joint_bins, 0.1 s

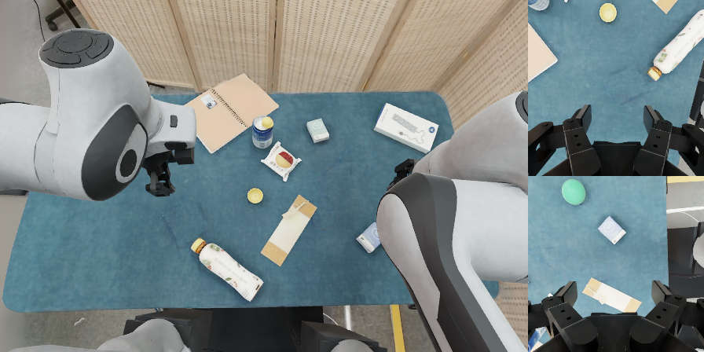R joints 0 -41 1 -154 0 113 46, 329 -244 308, 1 -1 -100, -100 0 -1, 85. L joints 0 -32 -6 -149 -3 117 31, 368 211 293, -1 1 -100, -98 -18 0, 60. Camera 160 3 840, 38 2 -93, 10 -100 2

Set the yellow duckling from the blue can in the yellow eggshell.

128 128 128 128 128 128 128 255 128 137 125 134 128 131 118 180
